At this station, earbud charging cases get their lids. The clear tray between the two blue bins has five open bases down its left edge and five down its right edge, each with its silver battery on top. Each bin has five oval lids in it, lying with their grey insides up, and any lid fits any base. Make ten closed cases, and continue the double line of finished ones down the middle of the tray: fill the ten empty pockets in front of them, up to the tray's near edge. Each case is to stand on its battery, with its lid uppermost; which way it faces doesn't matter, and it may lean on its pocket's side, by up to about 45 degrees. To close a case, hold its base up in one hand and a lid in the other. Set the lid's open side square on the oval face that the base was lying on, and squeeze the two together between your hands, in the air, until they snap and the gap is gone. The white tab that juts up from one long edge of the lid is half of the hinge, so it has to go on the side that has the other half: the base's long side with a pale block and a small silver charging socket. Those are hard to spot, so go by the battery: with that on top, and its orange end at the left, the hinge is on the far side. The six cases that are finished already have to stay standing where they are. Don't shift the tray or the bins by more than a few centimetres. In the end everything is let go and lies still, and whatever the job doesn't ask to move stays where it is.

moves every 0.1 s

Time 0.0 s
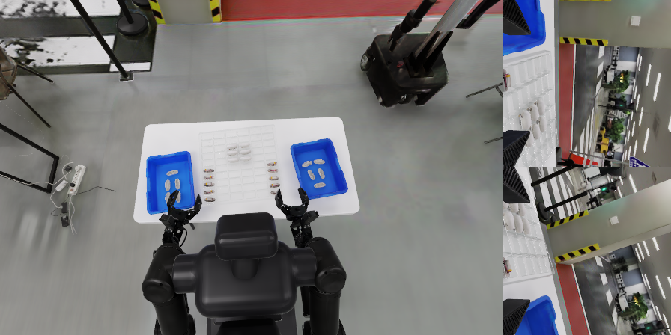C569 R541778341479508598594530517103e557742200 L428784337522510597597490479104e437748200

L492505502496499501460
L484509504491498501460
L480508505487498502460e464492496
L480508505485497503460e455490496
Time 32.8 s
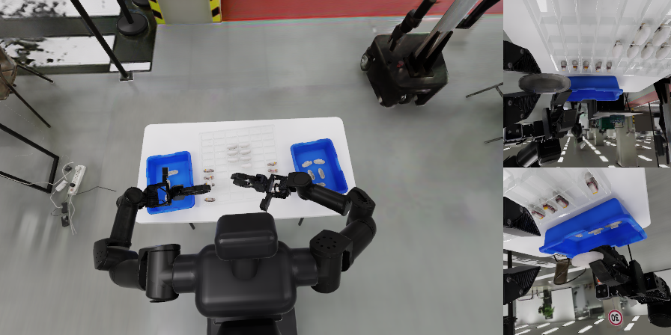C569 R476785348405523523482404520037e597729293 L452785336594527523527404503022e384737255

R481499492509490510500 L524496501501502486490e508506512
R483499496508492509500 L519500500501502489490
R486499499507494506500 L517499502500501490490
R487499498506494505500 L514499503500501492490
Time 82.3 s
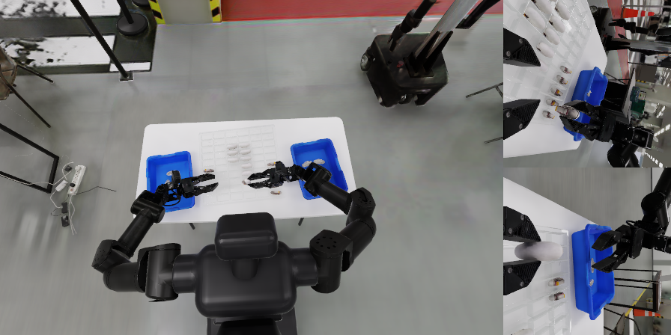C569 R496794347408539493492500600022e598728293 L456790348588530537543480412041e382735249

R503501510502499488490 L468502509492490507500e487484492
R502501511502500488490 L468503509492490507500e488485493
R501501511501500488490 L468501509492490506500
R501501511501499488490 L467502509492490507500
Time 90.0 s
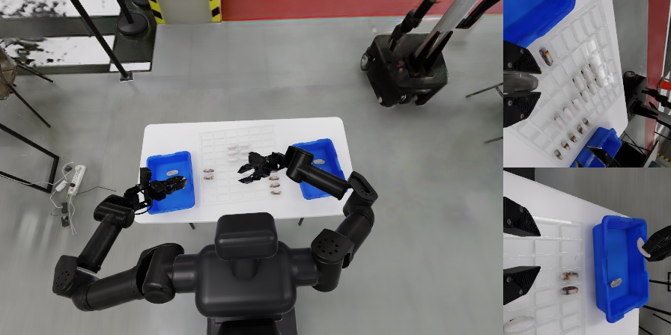C569 R485785350425566494490498600037e595722301 L422782345567552553572469438022e370715235

R494495491498501516500 L530492495510512490490
R494496493498501516500 L530491496511512490490
R494497493498502515500 L530491497511512490490
R493497494498502515500 L530490497511512490490
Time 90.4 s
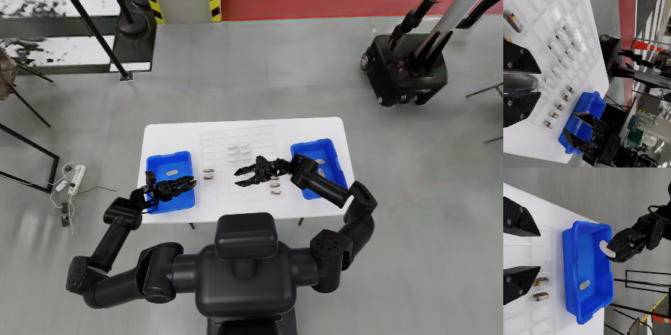C569 R480782346412546493491498600037e596728295 L435778343583533546555471421022e375724236

R491496494498501516500 L530489498512512490490
R487497494498501517500 L531490499512512490490
R486497494498501517500e483526488 L531491500511511490490
R486498495497500516500 L531490500511511490490
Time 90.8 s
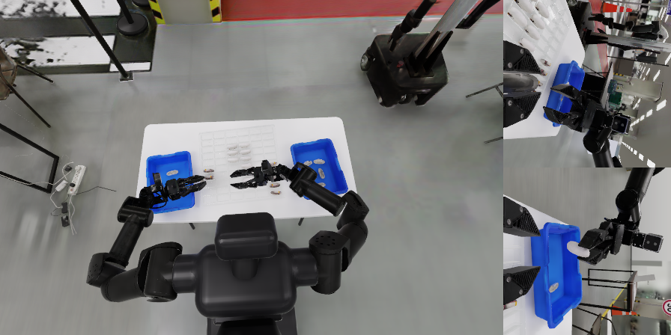C569 R474780344403523493492499600037e592736291 L448774341593513533535480409022e382736241

R486497497498501516500 L530490500511512490490
R492499500499501509500 L518494502507507494490
R494501499498501508500 L515495503506505495490
R493496501499501510500 L516495500507507494490
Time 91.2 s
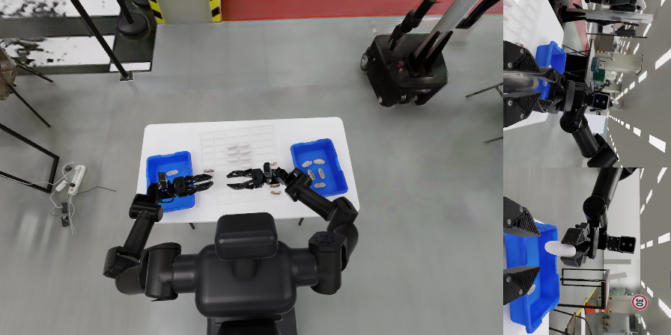C569 R470778343400506493493499600037e584743289 L456771341598500522522488403022e390744247

R491500498499500509500 L517496500506507494490
R495499501499500506500 L510497502504504496490
R495499501499501506500 L509497502504504496490
R494498501500501506500 L509498501505505496490
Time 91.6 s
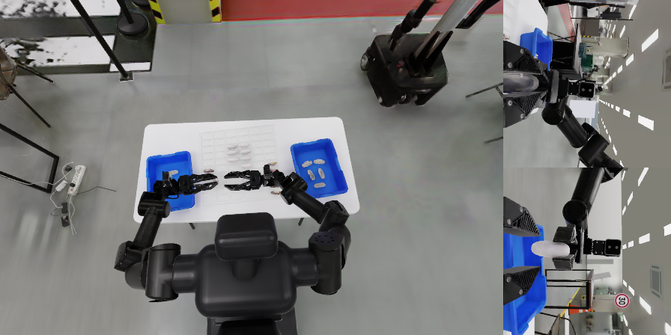C569 R467778342400496493493499600037e577747288 L461770341599493514513494401022e396748253

R493499499499500506500 L509498502504504497490
R494498501499500506500 L507498502504503497490
R496500502500501504500 L505498501503503497490
R496500501 L505499501
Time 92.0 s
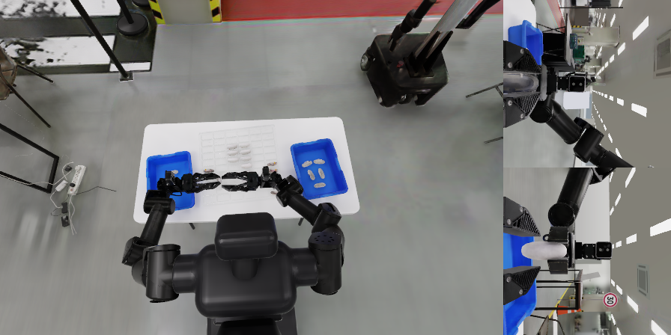C569 R465778342401489493493500600037e571750287 L464770341599488508508498400022e400750257

R495499501500500502500 L506498502502501499490
R495498501 L505499501
R498499501 L503499501
R501499502
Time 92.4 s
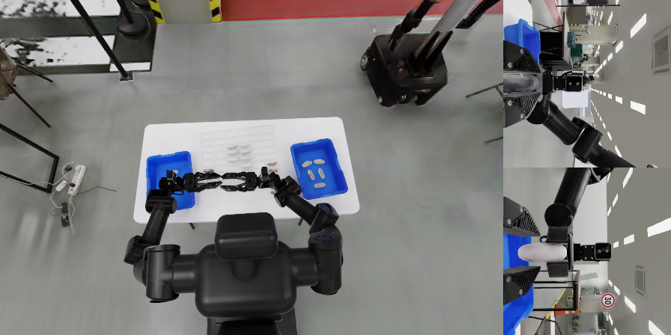C569 R463777341401488493493500600037e569750287 L466769341599487507507500400022e401751258

R501499502
R501499502
R501498502
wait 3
R500498501500500500463
R501496501500500500463
R501497501500500500474
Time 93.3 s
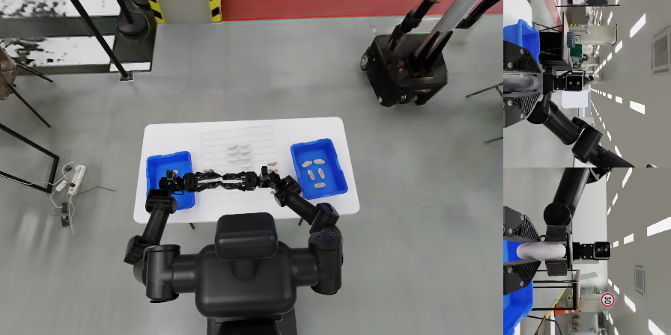C569 R463777342401488493493500600022e570750287 L466769341599487507507500400022e401751258

R501498501500500500479
R501499501500500500479
R501499500500500500479
R502499500 L498502499500500501514
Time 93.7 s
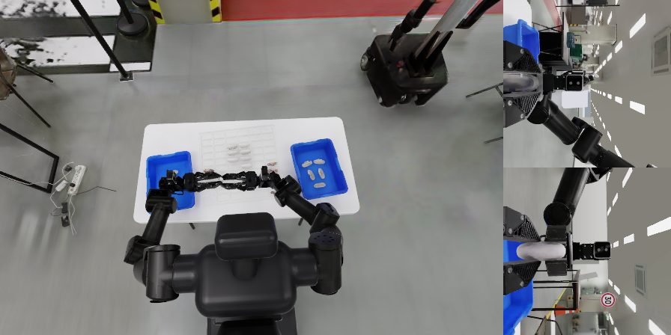C569 R463777342401488493493500600022e570750287 L466769341599487507507500400023e401750258

R504499501 L496502499499500501512
R512502501 L490504500499500508509
R520507501 L485506501499500514500
R528512502500501498490 L478511505500501518500
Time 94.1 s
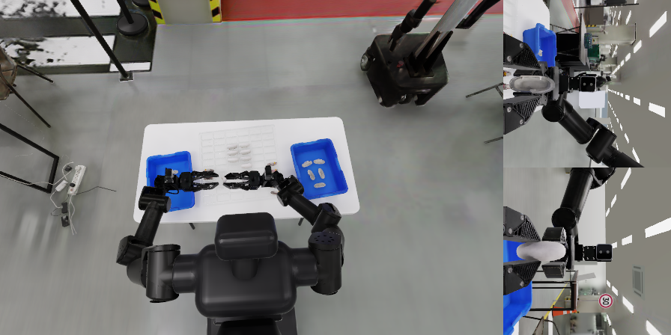C569 R468776342401487492493499600022e572749287 L461772342600502507507499400033e395747258

R532517501500501496490 L476514509500501519500
R533519501499501495490 L478514516500500519500
R533519501499501495490 L481514518500501519500
R531519501500500495490 L485516520500501519500
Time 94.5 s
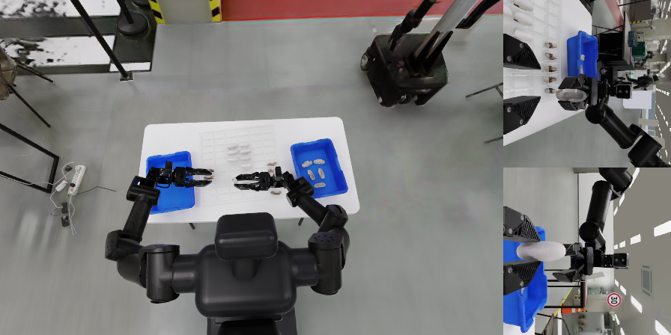C569 R481782343401492493493499600022e577748286 L452780347595531506507499400033e389740262

R530518501500500495490 L486516522500500519500
R525516501500501496490 L489516523500500519500
R521514501500501496490 L490516524501501519500
R515512500499500496490 L493515524501501519500
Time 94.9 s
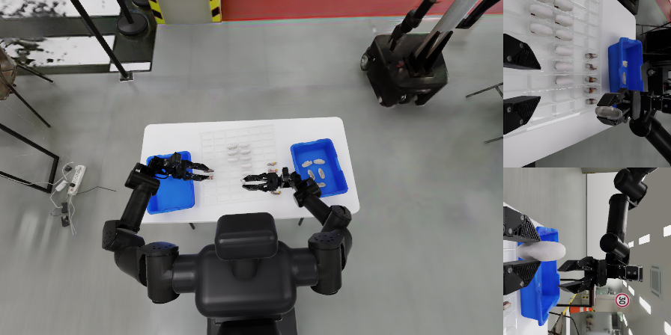C569 R489787343400497493493499600022e580747285 L446789356582557506507500400033e388736270

R513509500499500496490 L494516525500501519500
R508506500 L496517523500501518500
R503503500 L496519523499501518500
R500502500 L496522520499501519500
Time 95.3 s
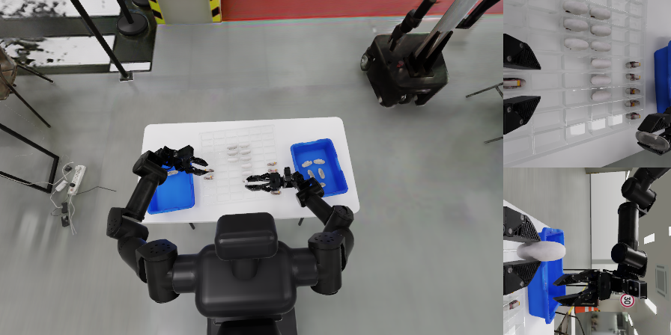C569 R492789343400500493493500600022e581747285 L442799365562578504506500400033e391733280

R501502500 L498521519500501519500
R501502499 L498523517500501518500e521502521
R500502499 L499525515499501518500e523503520
R501502499 L502515507499500510500
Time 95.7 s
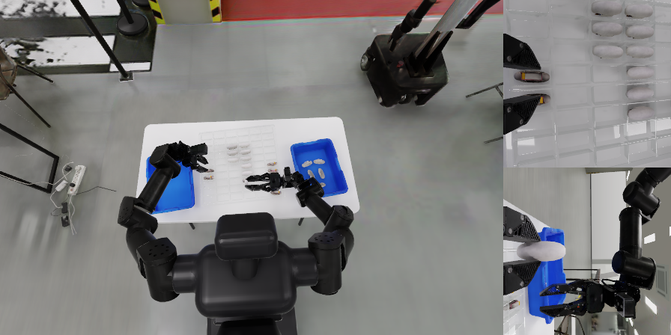C569 R492789343400500493493500600022e581747285 L440809371539592502505500400033e399733288

R501502499 L502512505500501509500
L498516506500500512500
L504516504499501511500
L503509502499501506500
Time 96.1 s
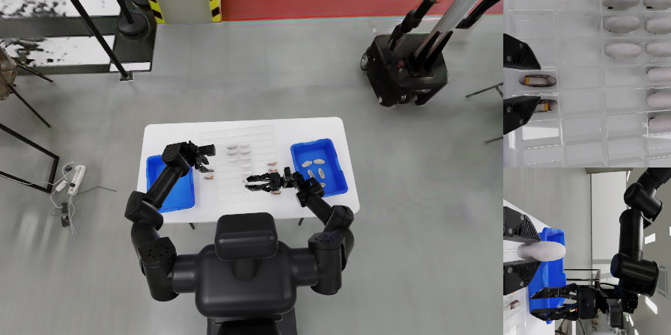C569 R492789343400500493493500600022e582747285 L439814373525597502505500400033e404733292

L501507502500501506500
L499508502500500509500
L504508500499501508500
L504507500499501507500
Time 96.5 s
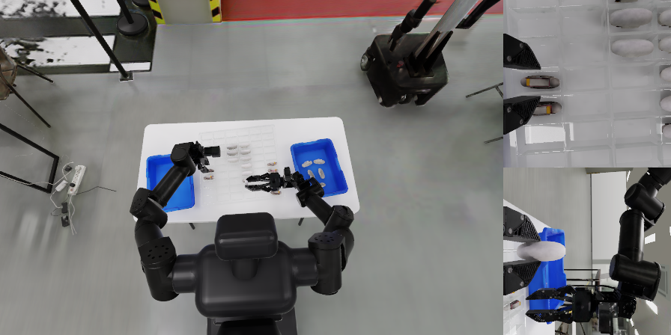C569 R492789343400500493493500600022e582747285 L439818374514599501504500400033e408733295

L501505501500500505500
L502505500499500506500
L501506500499500509500
L504506500500501509500
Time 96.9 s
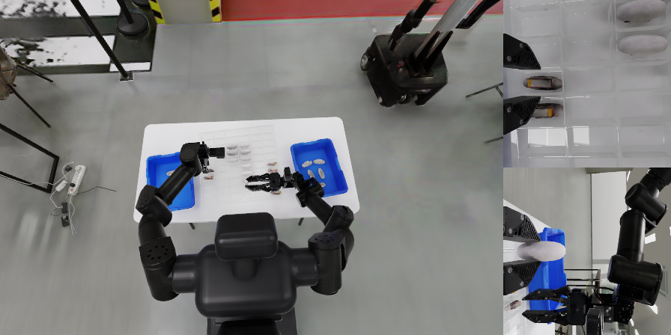C569 R492789343400500493493500600022e582747285 L438820374502600500505500400033e412734297

L503503500500501504500
L502500499
hold
hold
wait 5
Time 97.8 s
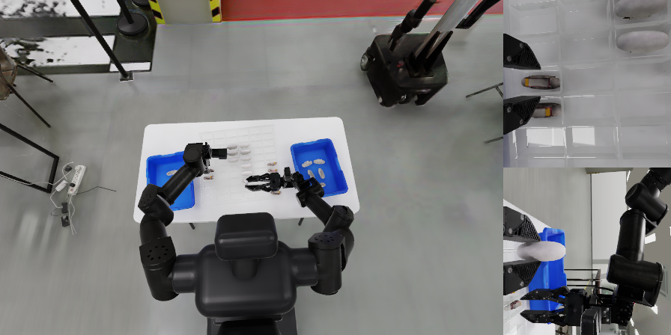C569 R492789343400500493493500600022e582747285 L439821374500600500504500400033e413734298

L501502500500501500486
L501504500500501500486
L500507500500500500489
L501508500
